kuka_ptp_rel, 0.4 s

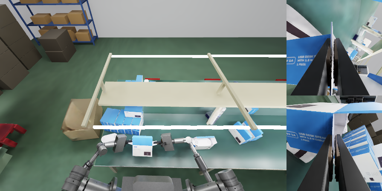R joints 106 -95 -93 -90 84 73 -126, 363 -52 218, 3 93 -37, 61 28 74, 1. L joints 91 95 -73 -118 -46 57 -83, 379 173 205, 35 -75 -56, 62 -27 74, 1. Camera -63 32 1364, 66 2 -75, 2 -100 -1

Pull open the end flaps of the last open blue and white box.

R: PTP_REL {A1 12.26, A2 6.93, A3 -5.87, A4 -4.10, A5 -16.65, A6 0.36, A7 -3.11}
R: GRIP(0.0)
L: PTP_REL {A1 -5.28, A2 -1.99, A3 6.06, A4 3.84, A5 14.65, A6 -9.39, A7 16.14}
L: GRIP(0.0)
